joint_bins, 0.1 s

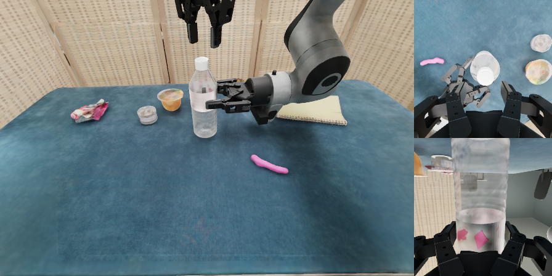R joints -11 44 10 -111 76 91 -19, 522 -12 131, -14 99 -1, -99 -14 -1, 64. L joints -28 7 1 -114 0 121 148, 520 -6 273, 0 1 -100, 64 77 0, 51. Camera 93 -17 375, 74 2 -67, 0 -100 -3

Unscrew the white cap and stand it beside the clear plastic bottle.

128 129 128 128 128 128 128 73 129 129 128 126 128 131 129 153
